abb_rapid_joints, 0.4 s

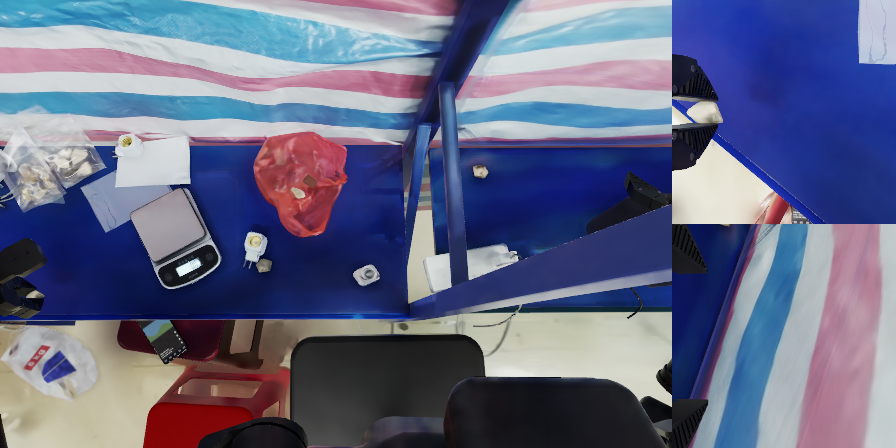R joints 2 -22 -34 -119 10 56 68, 484 -440 158, 75 32 -58, 38 -92 -2, 108. L joints 52 66 54 -80 -19 8 -76, 230 750 91, 4 20 -98, -82 -55 -15, 20. Camera 172 155 951, 23 0 -97, 0 -100 0
T_ROB_R: MoveAbsJ [2.3,-22.3,-34.4,-119.3,9.5,56.1,67.9], vmax, fine, tool0;
T_ROB_R: g_MoveTo 107.8;
T_ROB_L: MoveAbsJ [51.8,66.5,54.4,-79.5,-18.7,8.0,-76.4], vmax, fine, tool0;
T_ROB_L: g_MoveTo 20.3;

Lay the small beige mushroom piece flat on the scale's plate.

T_ROB_L: MoveAbsJ [51.3,68.2,52.4,-88.4,-18.4,15.5,-78.6], vmax, fine, tool0;
T_ROB_L: g_MoveTo 18.2;
